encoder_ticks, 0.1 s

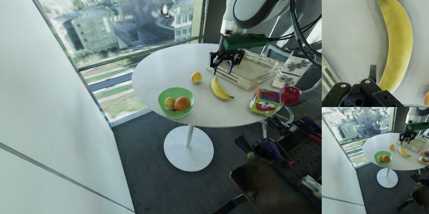R joints 7 9 1 -130 0 139 31, 524 68 108, -2 0 -100, 40 92 -1, 66. Camera 153 539 448, 65 -26 -71, -44 -90 -8
2126,2151,2056,567,2045,3624,2405,66

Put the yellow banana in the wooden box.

2129,2152,2056,554,2050,3650,2406,66
